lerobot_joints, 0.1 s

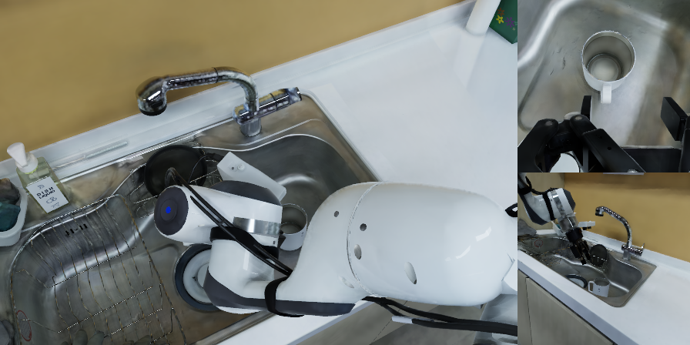R joints 34 34 -9 -100 -34 122 -64, 615 169 4, 15 -54 -83, -94 -34 6, 68. Camera 239 391 815, 51 -27 -82, -48 -88 0
{"j1.pos": 33.8, "j2.pos": 33.8, "j3.pos": -8.7, "j4.pos": -100.4, "j5.pos": -33.5, "j6.pos": 122.5, "j7.pos": -63.7, "grip.pos": 77}

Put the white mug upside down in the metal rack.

{"j1.pos": 34.6, "j2.pos": 38.8, "j3.pos": -9.8, "j4.pos": -97.6, "j5.pos": -35.0, "j6.pos": 122.7, "j7.pos": -60.2, "grip.pos": 77}
